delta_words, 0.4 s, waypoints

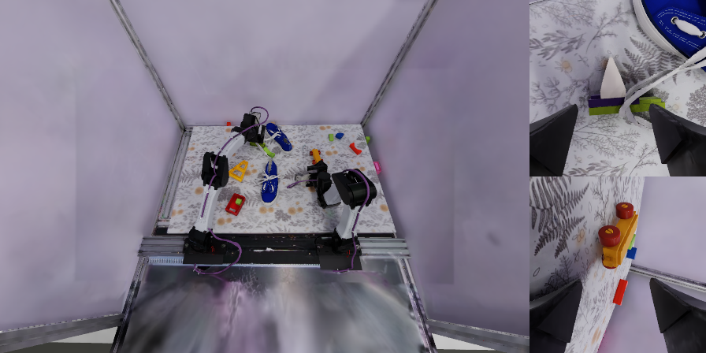R 277 909 577, -8 34 94, -5 -94 33, 77. L -81 889 777, 20 70 69, 96 -1 -26, 80. Camera 953, -2 87 50, 100 2 0

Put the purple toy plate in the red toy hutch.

R right 1 up 59 near 19 cw 1 tipleft 1 open 1 L right 1 up 8 away 9 tipaway 1 cw 1 tipright 2 close 1
